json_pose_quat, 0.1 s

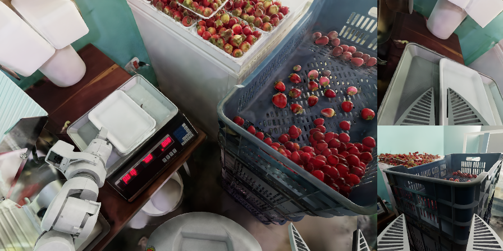R 290 -260 243, 94 0 -35, -1 -100 -2, 119. L 524 338 140, 73 30 -62, 66 -54 52, 23. Camera 286 -23 767, 40 11 -91, 8 -99 -9
{"right": {"position": [0.290, -0.260, 0.243], "rotation": [0.005, -0.821, 0.010, -0.571], "gripper": 0.119}, "left": {"position": [0.524, 0.338, 0.140], "rotation": [0.074, 0.763, 0.476, 0.432], "gripper": 0.023}}

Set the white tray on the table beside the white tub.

{"left": {"position": [0.525, 0.339, 0.140], "rotation": [0.074, 0.763, 0.474, 0.433], "gripper": 0.022}}
